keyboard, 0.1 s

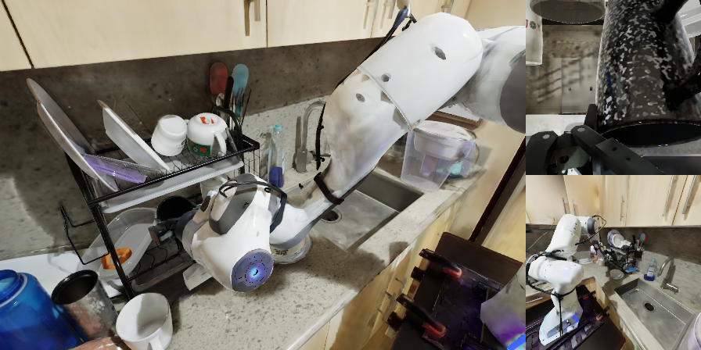R -226 409 495, -60 29 74, -78 0 -63, 86. Camera 633, -1 52 86, 100 2 0

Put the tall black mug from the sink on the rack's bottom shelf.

> a4 f3 w6 k3 l2 x40
